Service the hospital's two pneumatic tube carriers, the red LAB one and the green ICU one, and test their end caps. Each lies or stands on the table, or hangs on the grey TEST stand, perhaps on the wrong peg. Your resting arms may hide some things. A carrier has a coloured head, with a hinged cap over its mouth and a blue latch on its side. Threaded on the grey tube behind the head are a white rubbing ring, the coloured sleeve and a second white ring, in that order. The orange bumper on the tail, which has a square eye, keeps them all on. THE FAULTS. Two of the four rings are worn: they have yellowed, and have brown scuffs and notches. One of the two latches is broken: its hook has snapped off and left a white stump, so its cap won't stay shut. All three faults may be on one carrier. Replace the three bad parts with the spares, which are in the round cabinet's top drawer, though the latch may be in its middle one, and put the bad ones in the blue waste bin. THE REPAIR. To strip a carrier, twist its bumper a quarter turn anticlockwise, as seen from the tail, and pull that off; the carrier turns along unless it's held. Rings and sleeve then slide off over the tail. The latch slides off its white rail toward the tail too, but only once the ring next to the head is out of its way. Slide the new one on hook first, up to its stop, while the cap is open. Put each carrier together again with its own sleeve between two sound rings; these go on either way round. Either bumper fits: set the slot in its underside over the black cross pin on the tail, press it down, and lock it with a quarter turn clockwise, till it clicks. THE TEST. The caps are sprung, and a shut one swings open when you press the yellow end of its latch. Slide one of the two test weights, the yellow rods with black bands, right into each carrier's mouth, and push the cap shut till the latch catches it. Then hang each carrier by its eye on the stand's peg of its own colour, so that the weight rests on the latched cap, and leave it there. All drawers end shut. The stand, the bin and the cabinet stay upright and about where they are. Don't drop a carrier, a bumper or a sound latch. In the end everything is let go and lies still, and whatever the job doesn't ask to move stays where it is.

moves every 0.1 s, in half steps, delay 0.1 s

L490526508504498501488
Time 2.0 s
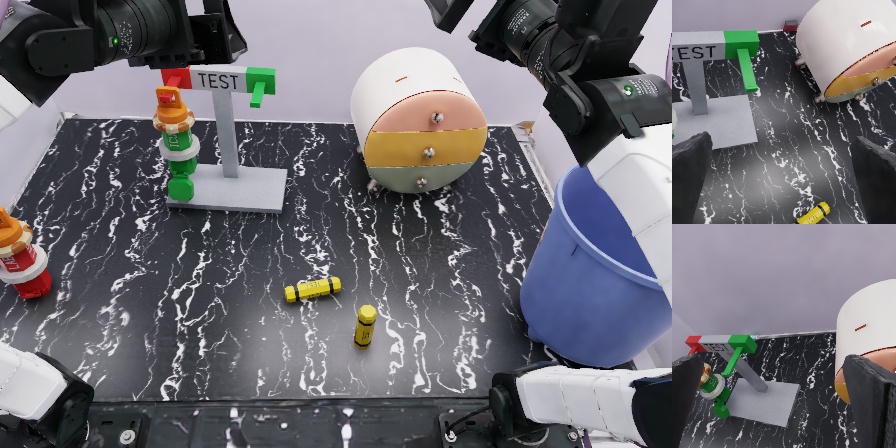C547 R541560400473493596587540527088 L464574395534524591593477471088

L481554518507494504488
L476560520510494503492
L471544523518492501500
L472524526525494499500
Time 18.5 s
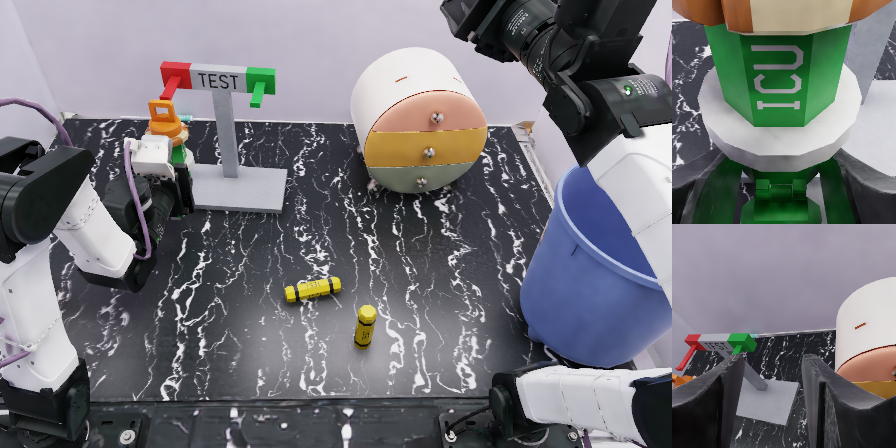C547 R539564400471498596587540527036 L436652421506499600600502494046

R425606479445480487500 L604504475494558538490
R426610467440482484500 L626516464493572548490
R434610461441484482500 L636522457492580552490
R439612452440486477500 L638524451496584551490
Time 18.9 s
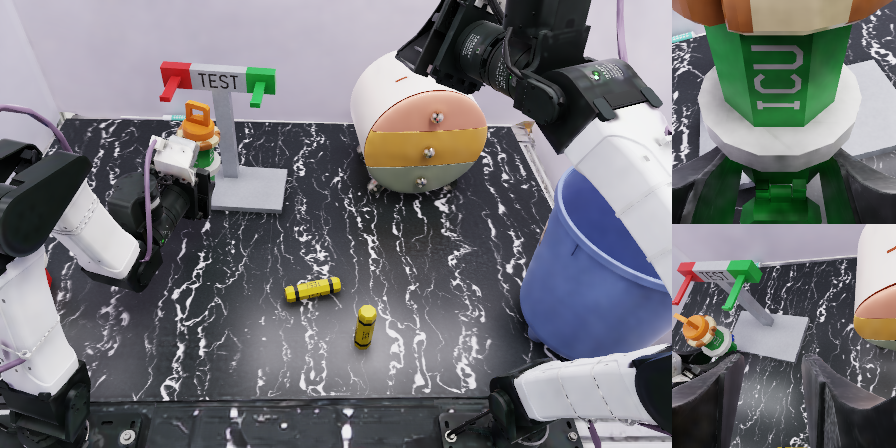C547 R526580397460527588587540527036 L451652416534503594592517466046

R442614447440488475500 L637520448501588548490
R446612442441488471500 L637508446509590544490
R451610437443490468500 L636500444512592539490
R456606432446490464500 L633494437518592532490
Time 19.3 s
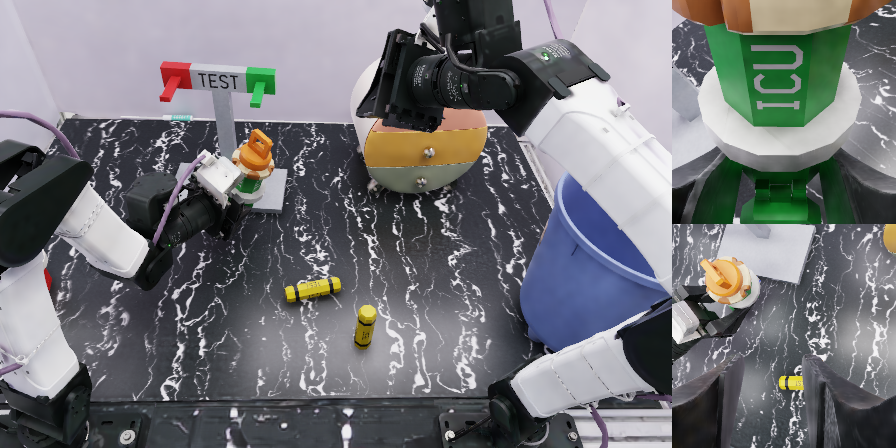C547 R515598390458556571590535525036 L470656409567514573566533433046

R461600429448490463500 L629492430519592528490
R472586434456492465500 L612494431519584522490
R482574439461494467500 L597498435516578517490
R493552450473498472500 L573504447511562513490
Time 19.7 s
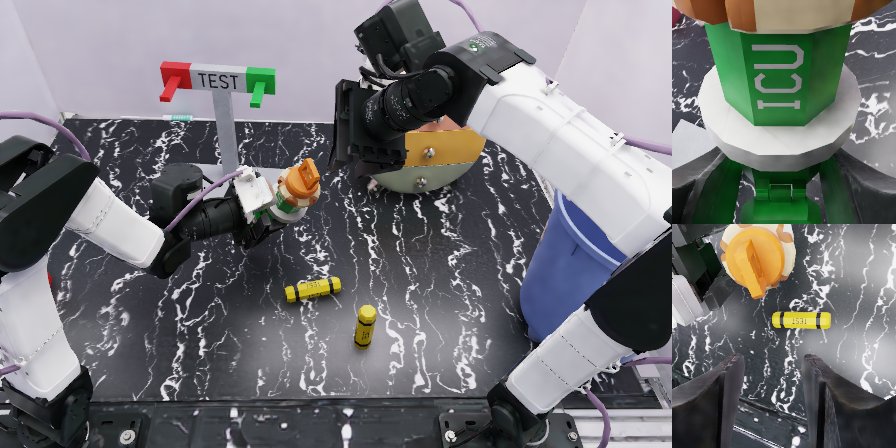C547 R507614380465579551593525526036 L487653400589516543532546417046

R496536462479500478500 L555510457506550510490
R504514476490502485500 L535516470500534508490
R508502488496504493500 L522520481496522507490
R510492494499504496500 L511518489496514507490
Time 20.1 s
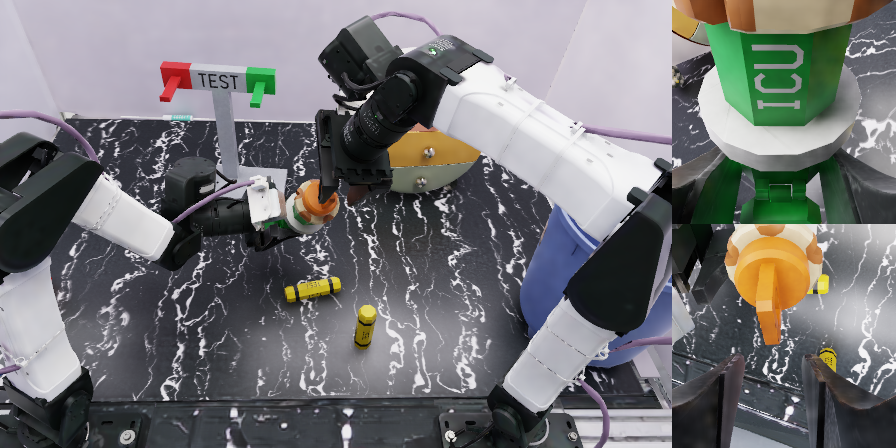C547 R506620375471586543595519526036 L493653395595516528516551415046

R507490498 L510516494495510505490
R507490498 L509514496495508505490
R506490500 L509512496495508505490
R504490499 L507512498495506505490
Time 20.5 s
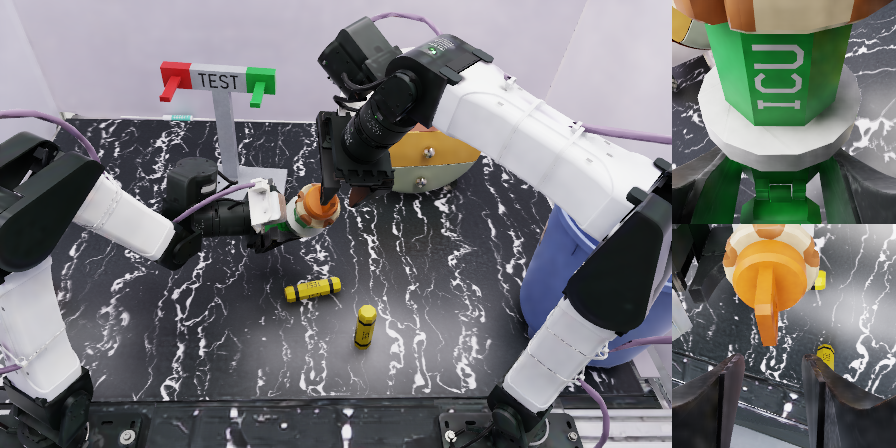C547 R506619375472586543595518525036 L494653395595517526514550415046

R502494499 L505510497495506503490
L501508496
L501506498
hold
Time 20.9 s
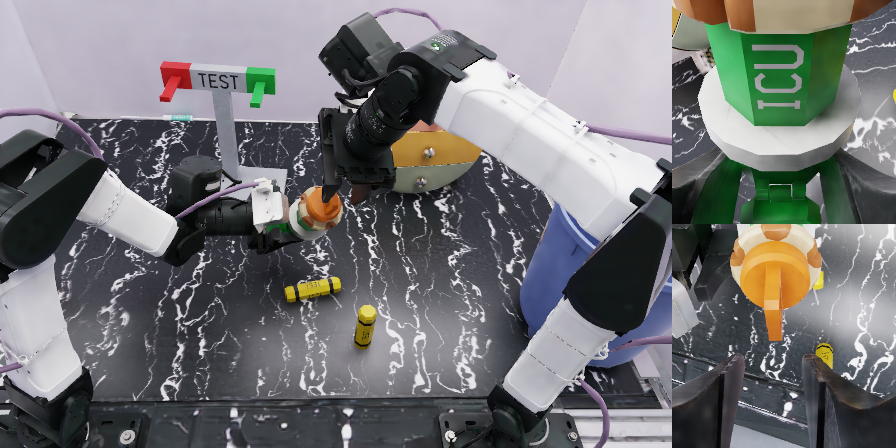C547 R507618375473586543595517524036 L494655394596519522511548413046

hold
L499496502
L499496504
L499498504
L499498504
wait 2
R493516509502500501494
R489528518502498501494
R489530518
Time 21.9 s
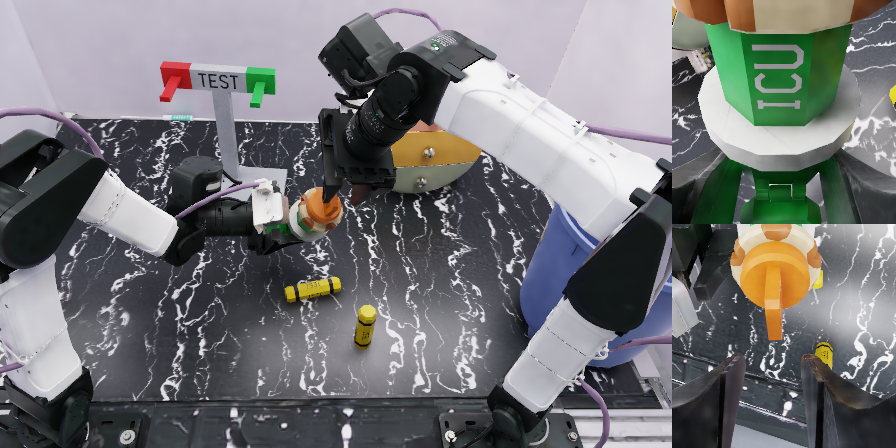C547 R506618375473586544595518524031 L494655394596519522510548413046

R488540520502498499500
R490542520
R492542521502496499500
R492538521
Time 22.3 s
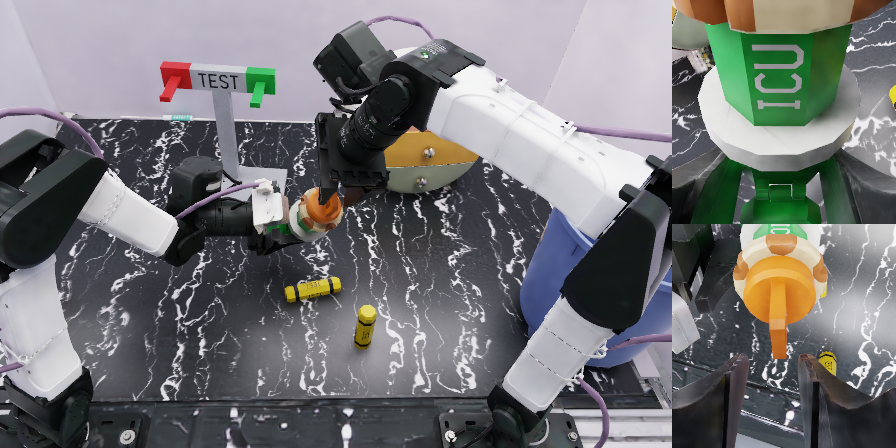C547 R504622377473585544595518524031 L494655394596519522510548413046

R495534519
R495532517505496497500
R496532515503496497500
R498534516503496497500
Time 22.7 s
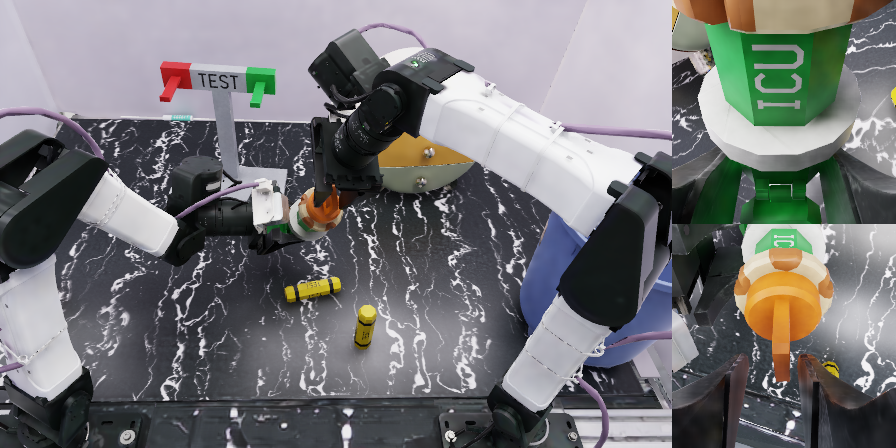C547 R503625379472585545595518525031 L494654394596519522511549413046

R500530516503496497500
R501528513
R504524509
R504520507
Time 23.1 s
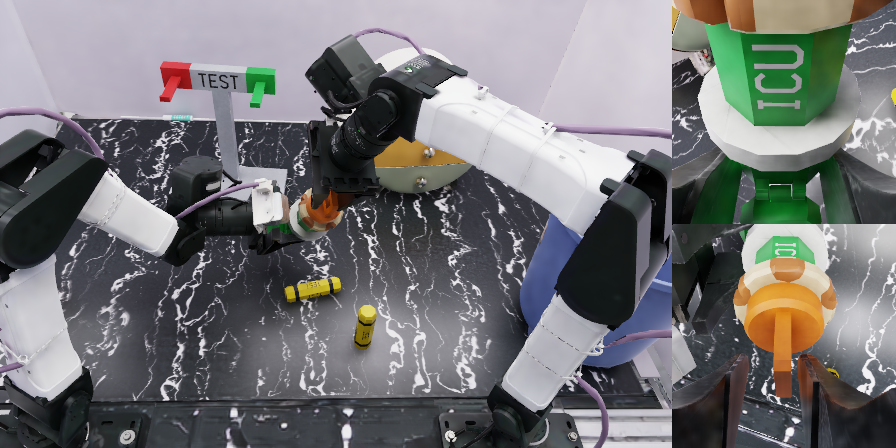C547 R502626380471585545595518526031 L494654394596519522511549413046

R507520506
R507520506
R507520506
R507516506
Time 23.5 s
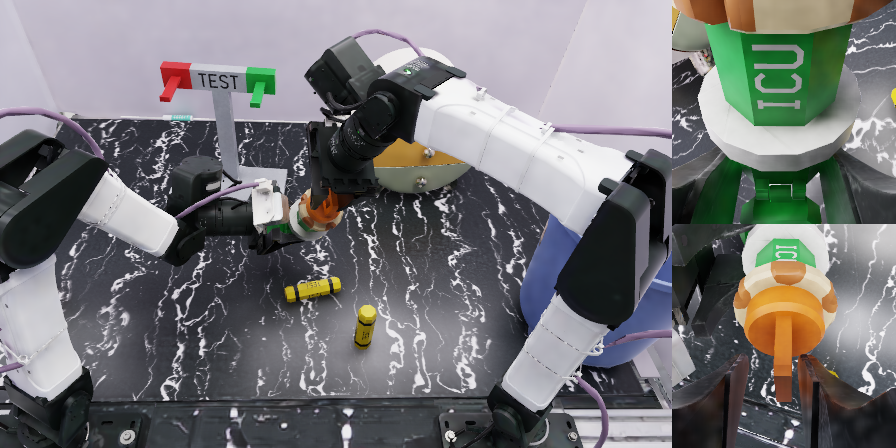C547 R502627380472585545595517527031 L494654394596519522511549413046

R505508505
R504502507
R503502505
hold
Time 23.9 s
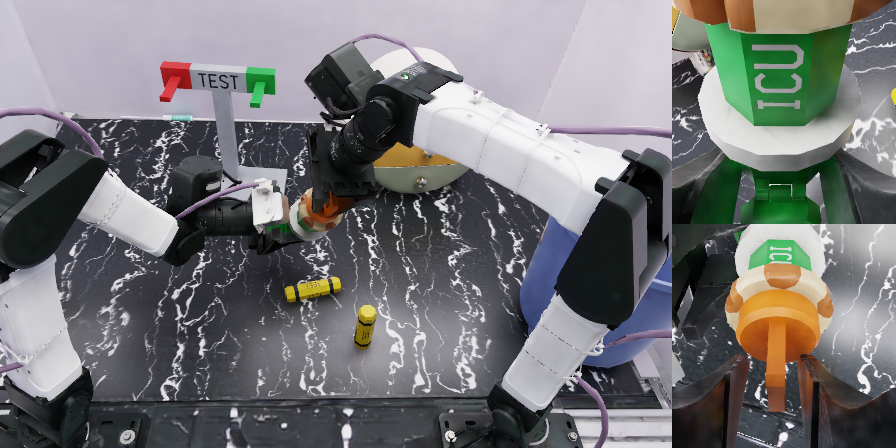C547 R503628381472585545595516528031 L494654394596519522511549413046

hold
hold
hold
R501500498500500500470
R501500498500500500470
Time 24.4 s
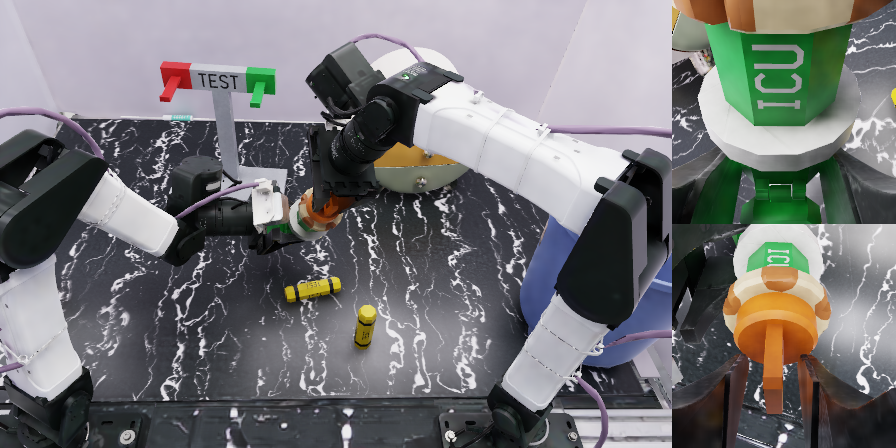C547 R503628381472585545595516528018 L494654394596519522511549413046

R501500498500500500482
R499498498499500502493
R499498498499500502492
R499498498500500500492
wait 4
R499498498505482491492
R499498498512462480492
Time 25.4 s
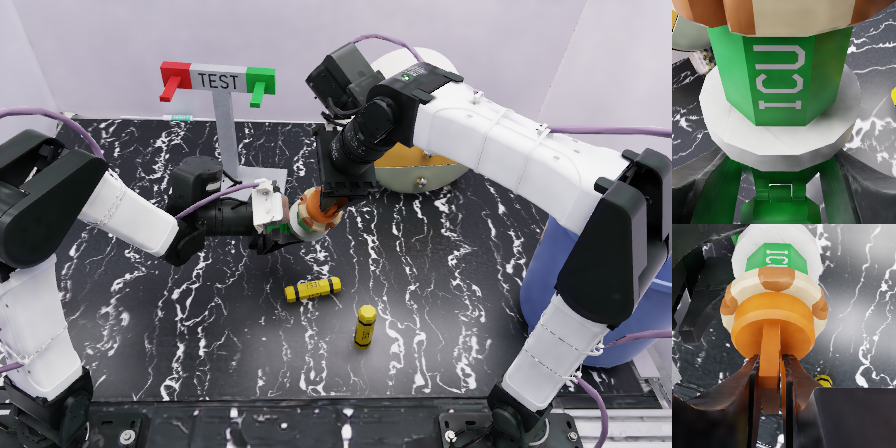C547 R503629381473585546595516528009 L494655394596519522511549413046

R501498498519442468492
R498498499526428459492
R498498499527420454492
R499498498528416450492
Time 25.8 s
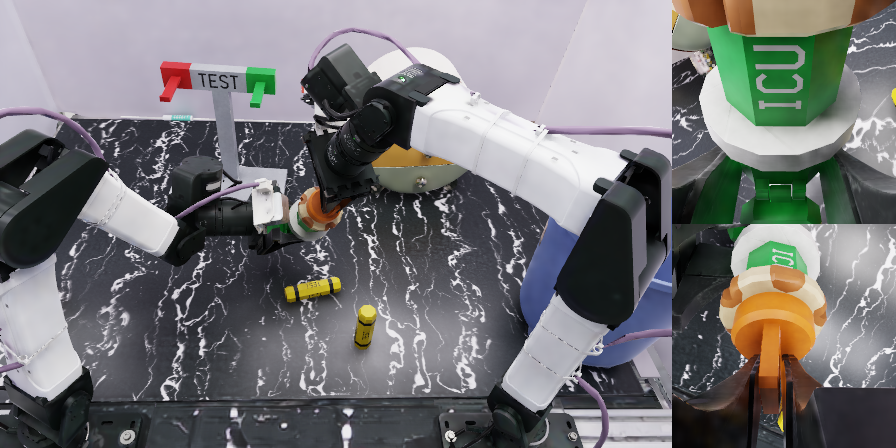C547 R503629381472584546585499553009 L494655395596519522511549413046

R499498498529412448492
R499498498529412448492
R499498498529410446492
R499500498529410446492
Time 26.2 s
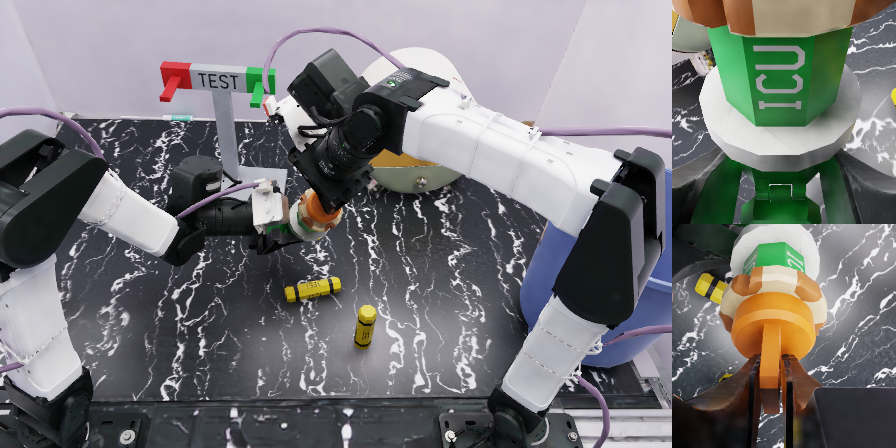C547 R503629381471584547557475579009 L494654394596519522510549414046

R501500498529412446492
R501502498529412448492
R501504498526420451492 L499504498
R502504499524428457492 L499504498
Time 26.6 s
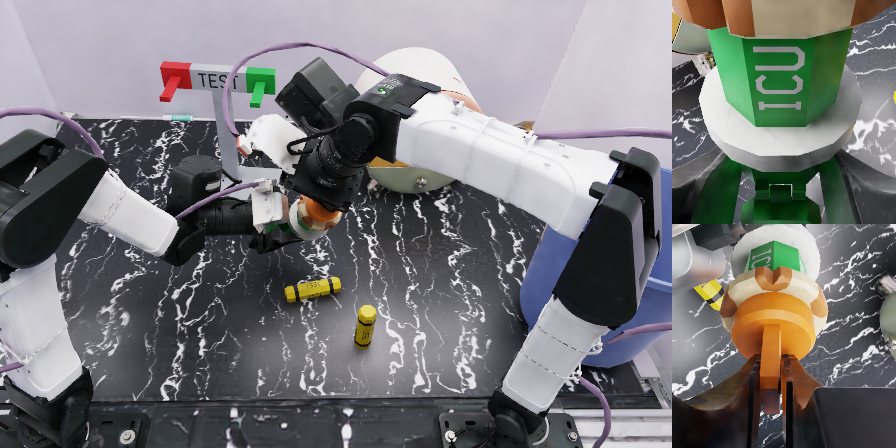C547 R503629381472584547515456588009 L494655395596519522511549413046

R501500496519444468492
R501498496515456477492 L500496500
R502494494508472486492 L501492498
R502494492505482491492 L502492499
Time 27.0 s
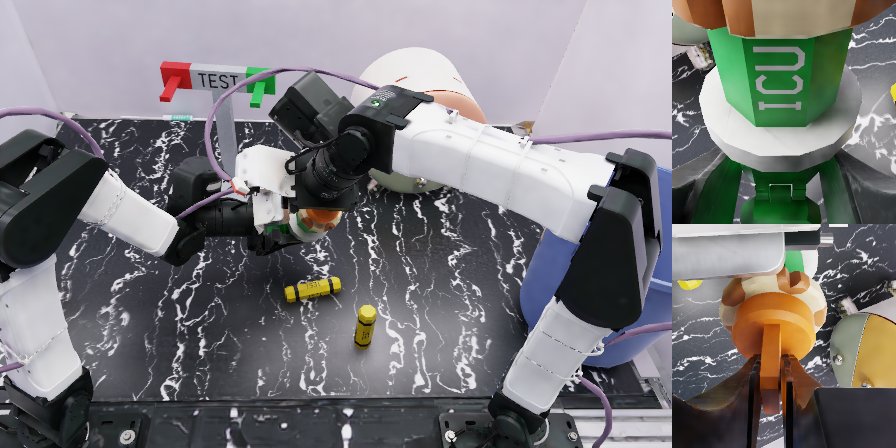C547 R503629381473584547489449585009 L494655395595520523511548413046

R504492493504490495492 L502492499
R505492491501494498492 L502492499
R508484488 L501492498
R509478484 L502494499
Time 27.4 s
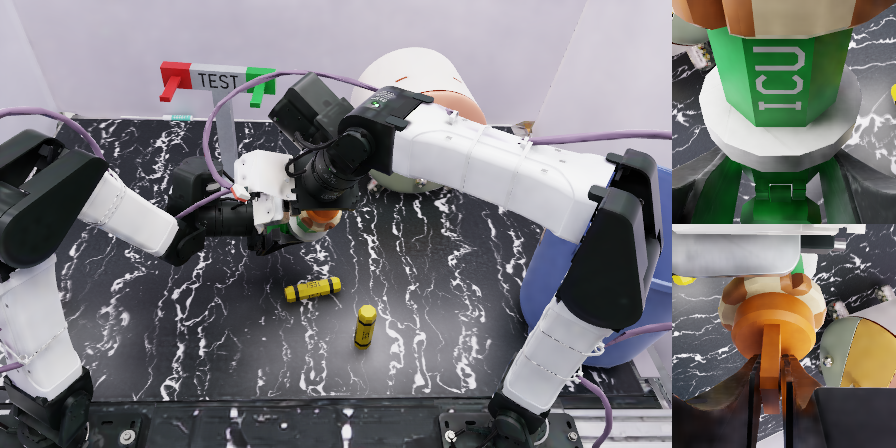C547 R503629381473584547486448585009 L494655395595520523511548413046

R513468477 L501494498
R516458471 L501496498
R519452468
R522446467
